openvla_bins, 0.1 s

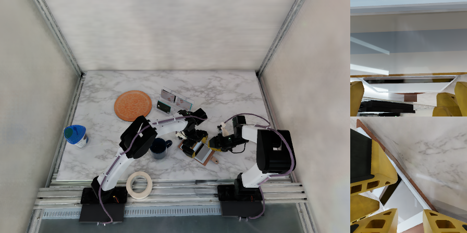R 183 156 1014, -69 35 64, 72 37 58, 23. L 122 165 1016, 38 70 61, 61 -68 40, 88. Camera 970, 2 -51 -86

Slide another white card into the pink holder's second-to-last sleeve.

128 128 128 128 128 128 66 128 128 128 128 128 128 239
